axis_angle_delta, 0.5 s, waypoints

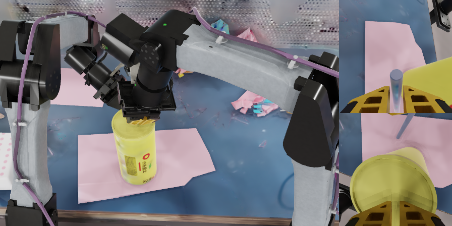R 198 80 198, 12 26 -96, 27 -94 -22, 3. L 314 109 107, -34 -74 -58, -86 -2 52, 9. Camera -287 -2 779, 65 2 -76, 4 -100 0

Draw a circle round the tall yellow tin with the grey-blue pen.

right position: -0.6 -1.2 -2.7; rotation: -0.88 0.47 -0.03 5.6; gripper: 0.4
left position: -1.1 0.3 1.4; rotation: -0.03 0.98 0.18 2.2; gripper: 0.0
